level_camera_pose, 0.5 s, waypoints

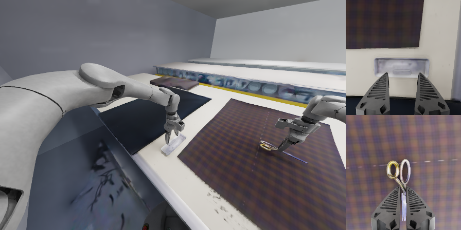R 700 566 397, 1 100 0, 73 0 68, 19. L -17 571 504, -1 100 1, -67 0 -74, 100. Base. Camera 633, -1 57 82, 100 2 0
R675641349501600500573500568019 L496643376499600501433500426100 B500500500

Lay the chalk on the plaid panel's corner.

R675641349501600500573500568000 L496643377499600501433500426102 B501502501
